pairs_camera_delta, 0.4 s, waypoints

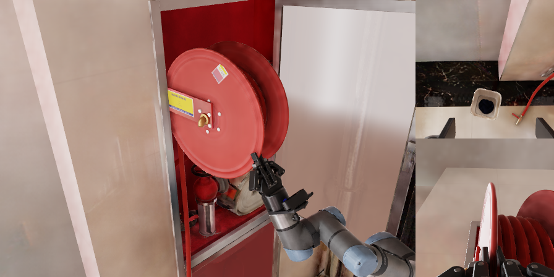R 142 50 1012, -41 -91 -3, 77 -37 52, 11. L -273 675 988, -25 65 72, 78 -30 54, 87. Camera 2069, -4 -90 -44

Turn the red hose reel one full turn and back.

R: position x=+1 y=+3 z=+2 rotation rx=+0.2 ry=-0.2 rz=+0.1 grip=+14
